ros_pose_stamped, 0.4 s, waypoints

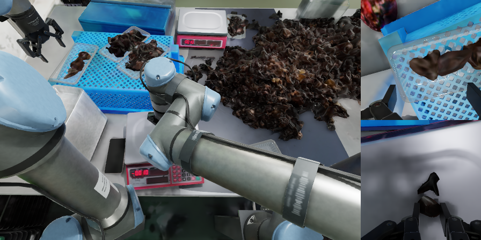R 367 52 142, 0 -1 -100, -7 -100 1, 27. L 611 493 278, 0 0 -100, 91 -41 0, 87. Camera 75 2 759, 46 0 -89, 1 -100 0
right_pose: {position: {x: 0.3666, y: 0.0521, z: 0.1420}, orientation: {x: 0.999, y: -0.034, z: -0.002, w: 0.003}}
right_gripper: {position: 0.0270}
left_pose: {position: {x: 0.6108, y: 0.4934, z: 0.2778}, orientation: {x: -0.839, y: -0.544, z: 0.003, w: 0.000}}
left_gripper: {position: 0.0875}

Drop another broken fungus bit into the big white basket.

right_pose: {position: {x: 0.3674, y: 0.0534, z: 0.1901}, orientation: {x: 0.999, y: -0.034, z: 0.000, w: 0.001}}
right_gripper: {position: 0.0003}
left_pose: {position: {x: 0.6108, y: 0.4933, z: 0.2776}, orientation: {x: -0.839, y: -0.544, z: 0.002, w: 0.000}}
left_gripper: {position: 0.0872}
